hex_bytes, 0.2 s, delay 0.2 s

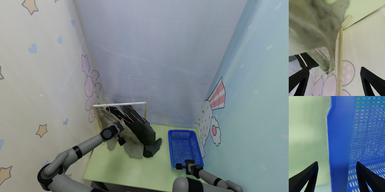R 344 1228 394, 2 97 26, 4 -26 97, 55. L -228 909 537, -30 86 40, -77 2 -63, 75. Camera 1319, 0 71 70, 100 1 0

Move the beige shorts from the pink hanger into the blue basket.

8047FE82080080080063179C7E97EC8237DB86039E
